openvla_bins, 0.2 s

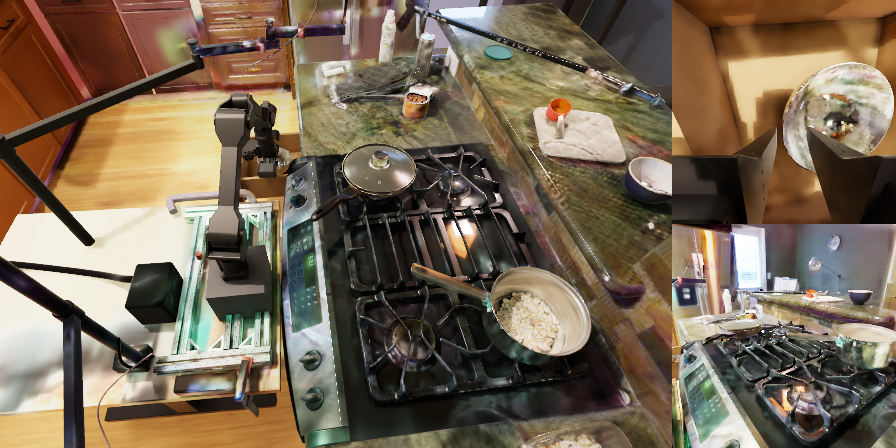R -225 -206 1317, 0 46 89, -1 -89 46, 27. Camera 1019, 0 -60 -80

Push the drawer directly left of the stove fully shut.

124 110 107 128 128 128 83
